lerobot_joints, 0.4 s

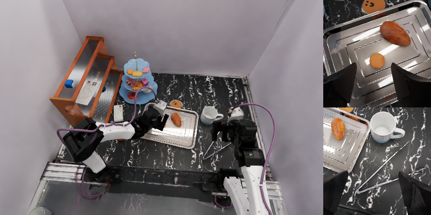R joints 3 33 41 -41 -9 -5, 215 -271 207, 83 18 -53, 22 -98 0, 91. L joints -46 89 42 15 -16 -10, 309 35 97, 76 -40 -52, -47 -88 0, 66. Camera -198 8 973, 56 2 -83, 7 -100 2
{"right_j1.pos": 2.9, "right_j2.pos": 32.7, "right_j3.pos": 40.7, "right_j4.pos": -40.9, "right_j5.pos": -8.8, "right_j6.pos": -4.9, "right_grip.pos": 100, "left_j1.pos": -46.3, "left_j2.pos": 89.1, "left_j3.pos": 41.5, "left_j4.pos": 14.8, "left_j5.pos": -15.9, "left_j6.pos": -9.6, "left_grip.pos": 72}

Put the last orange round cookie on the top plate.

{"right_j1.pos": 2.9, "right_j2.pos": 32.7, "right_j3.pos": 40.7, "right_j4.pos": -40.9, "right_j5.pos": -8.8, "right_j6.pos": -4.9, "right_grip.pos": 100, "left_j1.pos": -47.8, "left_j2.pos": 89.7, "left_j3.pos": 40.2, "left_j4.pos": 16.8, "left_j5.pos": -16.7, "left_j6.pos": -9.7, "left_grip.pos": 72}
